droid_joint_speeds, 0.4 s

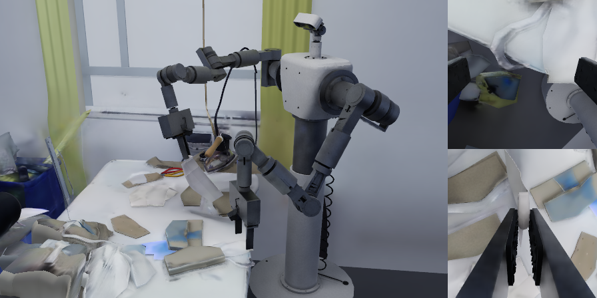R joints -1 113 43 -15 -112 -98 82, 562 28 247, -18 29 -94, 72 69 8, 8. L joints -119 -88 106 -107 -13 135 -20, 479 422 87, -1 1 -100, -3 -100 -1, 94. Camera 978 1620 872, -32 -88 -34, -94 34 0

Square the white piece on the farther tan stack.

[-0.13, -0.02, -0.22, -0.69, -0.24, -0.10, 0.04, 1.00, 0.00, 0.00, 0.00, 0.00, 0.00, 0.00, 0.00, 0.00]
